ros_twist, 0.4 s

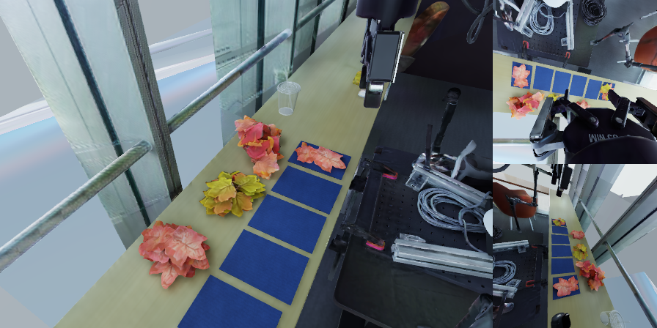R 380 190 448, -12 14 -98, -25 95 17, 90. Camera 345 637 682, 37 -64 -68, -87 -50 0

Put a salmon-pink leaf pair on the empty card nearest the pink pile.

twist: {linear: {x: 0.073, y: 0.039, z: -0.063}, angular: {x: 0.00, y: -0.01, z: 0.00}}
gripper: {position: 0.090}
